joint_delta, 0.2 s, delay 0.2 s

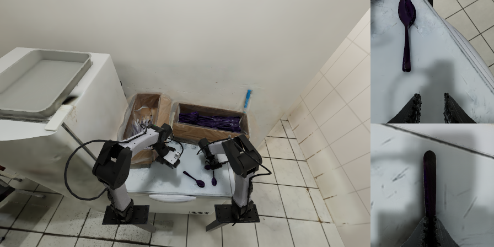R joints 24 113 51 -33 23 101, 277 -220 14, 9 -39 -92, -97 -23 0, 7. L joints -28 102 71 -64 33 101, 216 52 150, -34 -43 -84, -78 62 0, 23. Camera -116 12 940, 62 -3 -79, -1 -100 3

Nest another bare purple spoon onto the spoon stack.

R500465515440498500493 L500500500500500500501
